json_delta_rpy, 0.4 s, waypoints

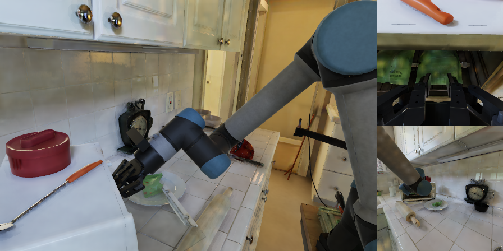R 683 4 116, 70 37 -61, 47 -88 0, 26. Camera 511 505 469, -3 -95 -31, -100 1 6

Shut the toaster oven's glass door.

{"arm": {"position": {"x": -25.9, "y": -6.6, "z": 9.4}, "rotation": {"roll": 0.3, "pitch": 0.5, "yaw": 0.0}, "grip": 0.00}}
